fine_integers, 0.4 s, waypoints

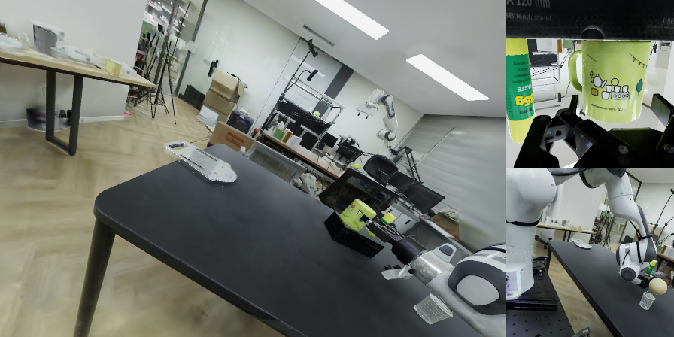R 725 19 145, 86 51 -6, -52 86 -3, 84. Camera 120 479 306, 93 2 -36, 20 -85 48
72517,1869,14512,-4651,15792,3912,8440

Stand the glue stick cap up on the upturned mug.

71731,1078,23571,-5851,20807,3184,8440
